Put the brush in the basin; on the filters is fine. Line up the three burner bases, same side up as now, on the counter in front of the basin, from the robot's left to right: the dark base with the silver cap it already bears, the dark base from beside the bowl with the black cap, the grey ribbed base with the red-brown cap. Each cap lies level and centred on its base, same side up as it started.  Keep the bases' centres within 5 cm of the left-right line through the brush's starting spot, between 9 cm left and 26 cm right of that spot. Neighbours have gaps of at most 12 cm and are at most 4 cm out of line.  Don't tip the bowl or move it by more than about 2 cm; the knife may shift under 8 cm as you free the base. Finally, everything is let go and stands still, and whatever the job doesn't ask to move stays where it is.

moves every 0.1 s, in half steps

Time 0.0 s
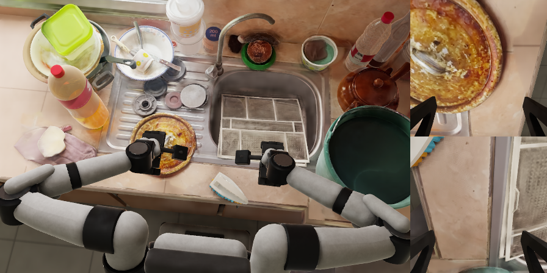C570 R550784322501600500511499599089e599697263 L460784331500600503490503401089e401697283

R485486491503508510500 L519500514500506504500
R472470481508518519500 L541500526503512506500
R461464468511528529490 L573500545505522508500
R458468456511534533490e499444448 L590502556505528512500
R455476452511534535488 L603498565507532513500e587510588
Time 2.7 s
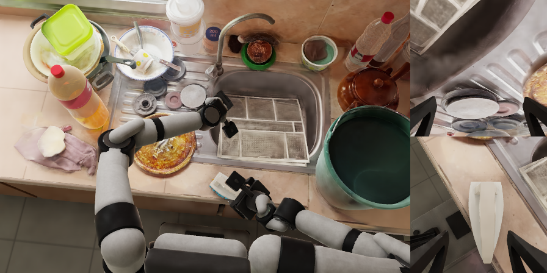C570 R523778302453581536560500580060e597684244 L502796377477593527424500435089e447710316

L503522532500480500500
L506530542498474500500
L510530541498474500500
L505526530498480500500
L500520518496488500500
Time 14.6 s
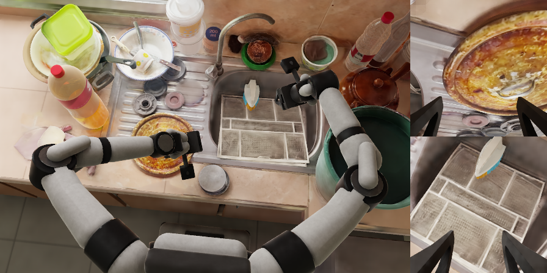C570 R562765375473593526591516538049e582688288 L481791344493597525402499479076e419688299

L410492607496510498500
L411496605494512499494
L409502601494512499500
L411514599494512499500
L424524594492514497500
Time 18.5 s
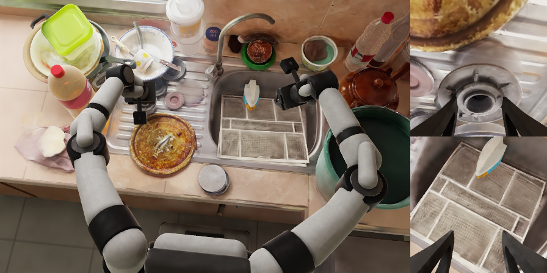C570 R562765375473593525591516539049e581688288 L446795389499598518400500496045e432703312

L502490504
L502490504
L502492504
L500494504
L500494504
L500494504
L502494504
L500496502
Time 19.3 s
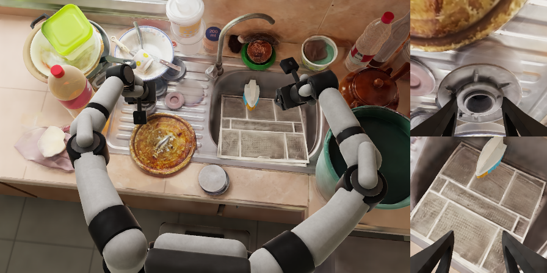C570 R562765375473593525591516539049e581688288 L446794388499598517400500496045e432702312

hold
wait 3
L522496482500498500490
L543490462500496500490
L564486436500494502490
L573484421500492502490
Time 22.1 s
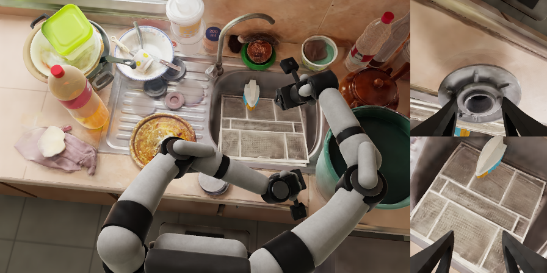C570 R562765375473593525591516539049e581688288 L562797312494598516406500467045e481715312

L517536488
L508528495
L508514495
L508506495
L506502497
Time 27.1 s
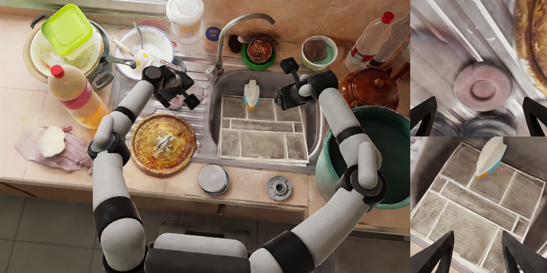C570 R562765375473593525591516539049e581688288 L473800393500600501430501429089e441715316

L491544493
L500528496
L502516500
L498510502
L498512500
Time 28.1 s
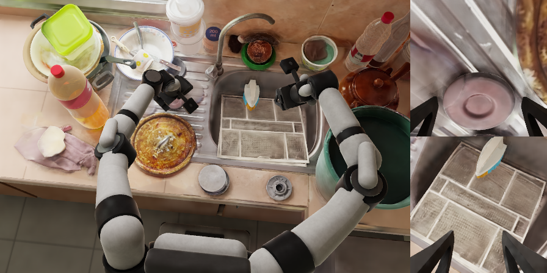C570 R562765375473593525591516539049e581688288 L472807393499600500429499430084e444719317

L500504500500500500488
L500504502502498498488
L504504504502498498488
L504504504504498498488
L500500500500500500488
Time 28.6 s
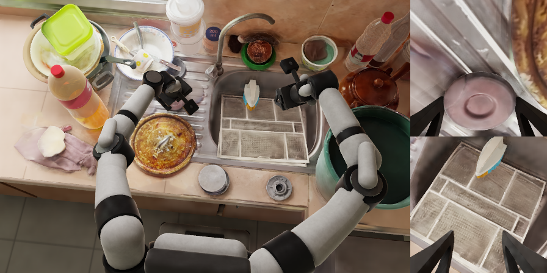C570 R562765375473593525591516539049e581688288 L473807391500600499428499431072e443719316

L500500500500500500494
L502500498500500500494
L502500498500500500494
L498492498498500500504
L496484500
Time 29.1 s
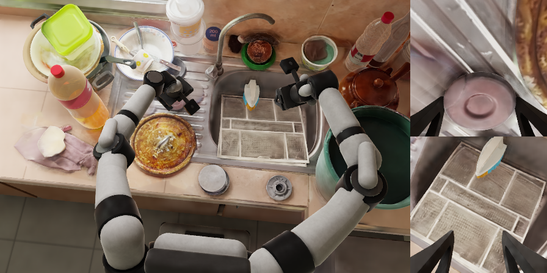C570 R562765375473593525591516539049e581688288 L474807392501600500428500431072e443719316

L494472501
L490458503500498502500
L487450507
L483448508500496504500
L484468505
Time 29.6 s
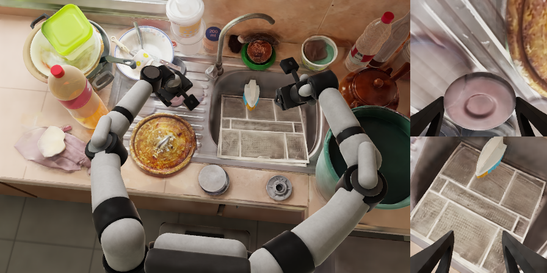C570 R562765375473593525591516539049e581688288 L473798392501600500428501431072e439715316

L490486503
L492496499
L492498499
L494498499
L496498498
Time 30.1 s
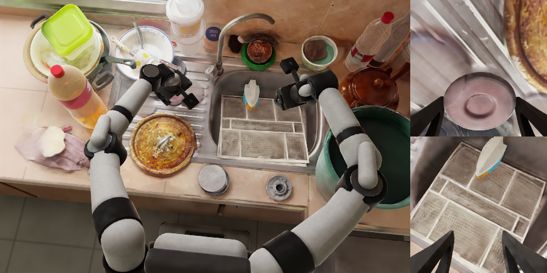C570 R562765375473593525591516539049e581688288 L473798392500600500428500430072e439714316

L496498500
L496498500
hold
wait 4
L512490479
L524482456500504500500
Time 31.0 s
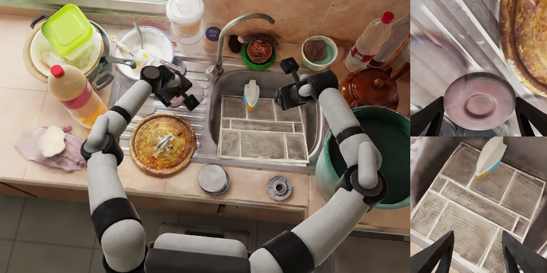C570 R562765375473593525591516539049e581688288 L473797391499600499429499430072e437713315

L539472426500508498500
L544468411502506500500
L549474399502506500500
L555478398504506498500
L556486396504506498500
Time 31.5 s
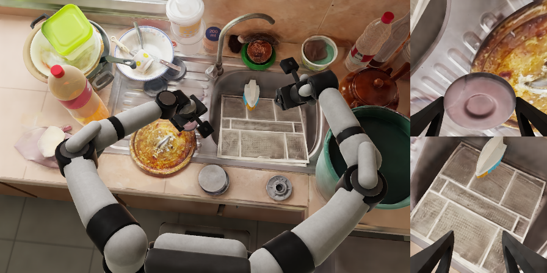C570 R562765375473593525591516539049e581688288 L487791363499600499424498435072e426704309

L560492396502508498500
L571496399502508498500
L579496404502508498500
L592498413502508496500
L609498417502512496500
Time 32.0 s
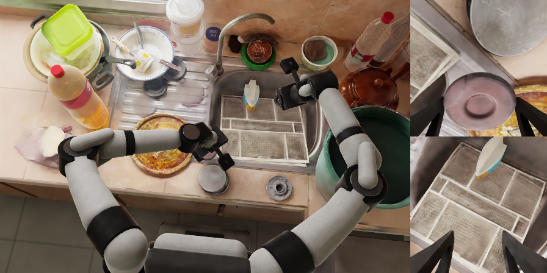C570 R562765375473593525591516539049e581688288 L504791339498600499421498439072e429703309

L617500425502512496500
L622500428502512498500
L625502436500510498500
L629506438500510498500
L627506446500510498500
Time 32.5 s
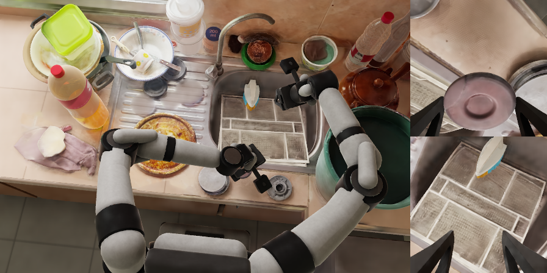C570 R562765375473593525591516539049e581688288 L530791325499600500417499444072e448709316

L629504444500510498500
L625506446500510498500
L621508444500510498500
L594522455498506498500
L571530465
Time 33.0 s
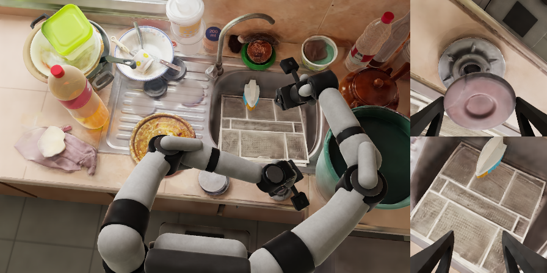C570 R562765375473593525591516539049e581688288 L560794313499600500414499450072e475716314

L536534480
L517530490
L510516497
L510506499
L510500497
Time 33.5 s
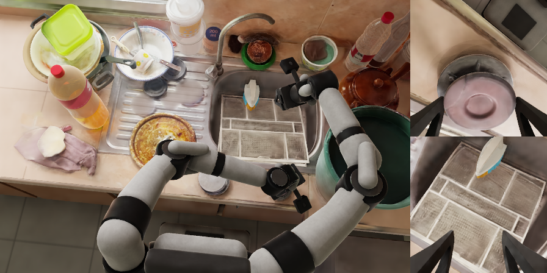C570 R562765375473593525591516539049e581688288 L562799312498600498414497449072e479720313

L510500499
L508500499
L508500499
L506500497
L504500498
hold
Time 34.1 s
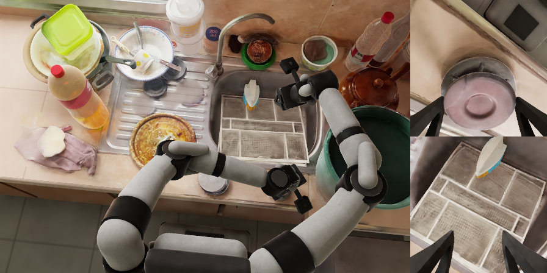C570 R562765375473593525591516539049e581688288 L563799312499600499414499450072e479720312

hold
hold
L502508500
L504516498
L502512498500502500515
L500502498500502500515
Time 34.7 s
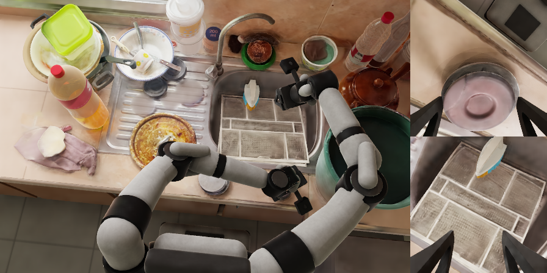C570 R562765375473593525591516539049e581688288 L563801311500600499413499451080e479721312

L498502502500500500510
hold
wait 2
L493474507504494500500
L489448511506490499500
L460442548514480495494
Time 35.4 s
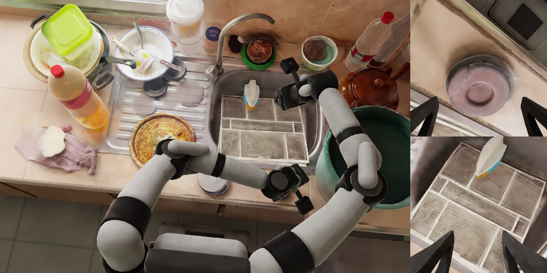C570 R562765375473593525591516539049e581688288 L563796311501600502414502449085e479719313

L429454583518470494494
L404482608520464494488
L402494614522464494488
L406496611522468494488
L406494609521468492488
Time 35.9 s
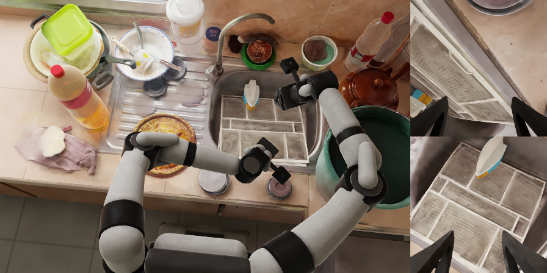C570 R562765375473593525591516539049e581688288 L541791337505598521433519428063e459715316

L406494611521466492488
L404496608519466492488
L405500603519466492488
L403500602519466492488
L403500602519466490488
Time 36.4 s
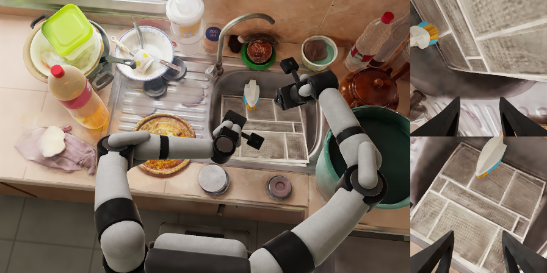C570 R562765375473593525591516539049e581688288 L519790363505592540458538418038e443718315

L400502606519466492488
L397504604518464494488
L401504602517466492488
L403502602519466492488
L401508600519466492489
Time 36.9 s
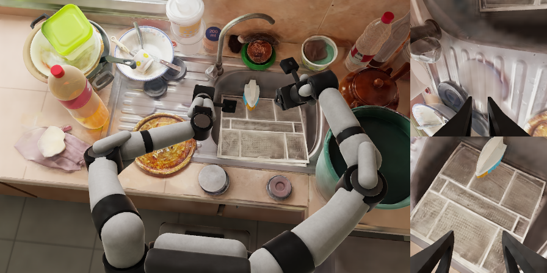C570 R562765375473593525591516539049e581688288 L495789391497583556487555418013e436724312

L407522595519468492491
L410534593517468492495
L428546571513472493500
L457544552511480493500
L486528523506492495505
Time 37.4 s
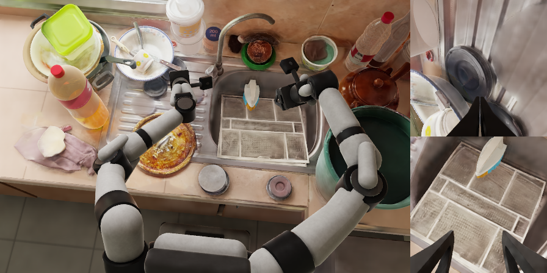C570 R562765375473593525591516539049e581688288 L476796410487575565508566426001e439734311

L500510504
L506496501
L506496501
L506494501
L504496502
L502496502
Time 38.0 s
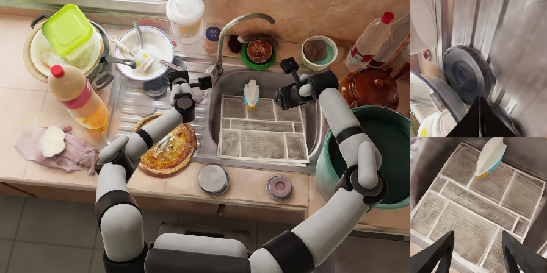C570 R562765375473593525591516539049e581688288 L475798411486575565509567426001e441735311

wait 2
L494508519
L487514537
L480518548
L481522550
L493518537
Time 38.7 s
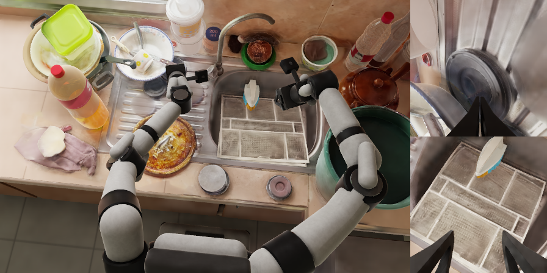C570 R562765375473593525591516539049e581688288 L471802420486575565509567426001e448735313

L500514522
L503518512
L499520506
L498522500
L500524498
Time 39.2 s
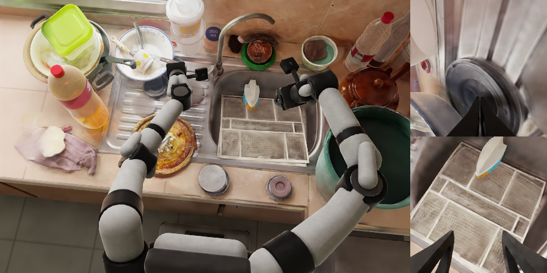C570 R562765375473593525591516539049e581688288 L472805424487574566509567427001e455734315

L500522496
L497516494
L503514486
L506514477
L511512471
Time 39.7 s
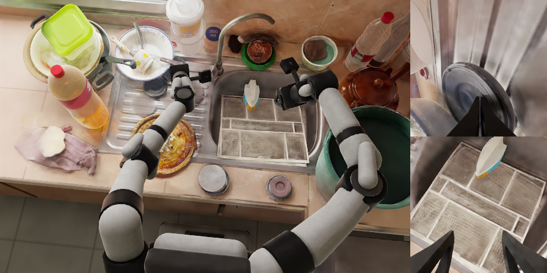C570 R562765375473593525591516539049e581688288 L476806422488573567508568427001e456735314

L505514469
L505516465
L510516461
L514516456
L514518456
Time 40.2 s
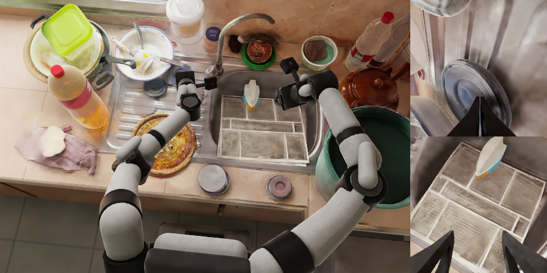C570 R562765375473593525591516539049e581688288 L481805415488573567508568428001e450738312

L514518458
L514518456496496498500
L516518456494496499500
L516518456
L516518456
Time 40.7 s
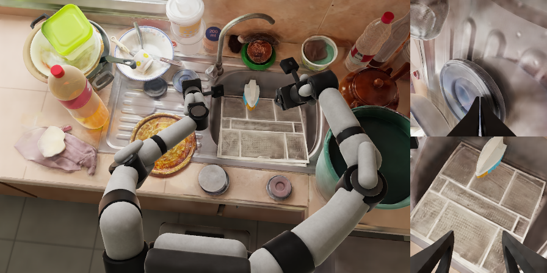C570 R562765375473593525591516539049e581688288 L486805408487573567510568428001e448740310

L516518456
L516518456
L516520456
L505498471
L493478487
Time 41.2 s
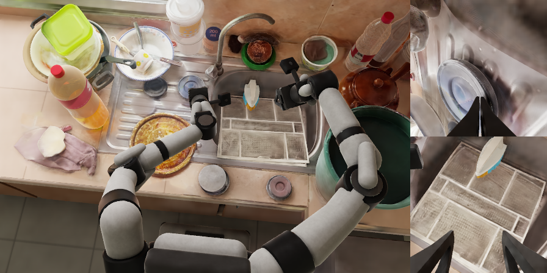C570 R562765375473593525591516539049e581688288 L492805399488574566510567427001e446741309

L484474496486502501507
L484474500478506500507
L486482497470510499512
L487488495464510497510
L485490493464510499513
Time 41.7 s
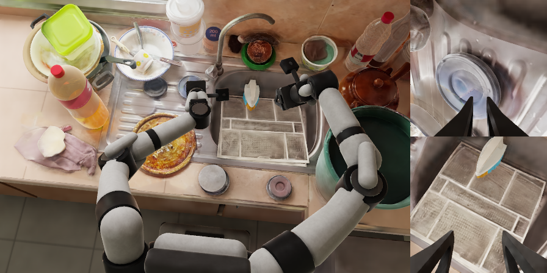C570 R562765375473593525591516539049e581688288 L491800398494587548504549413016e443731313

L483492494466508499509
L483494490464508499513
L483494490462508500509
L487490493464510499513
L489488493466508497509
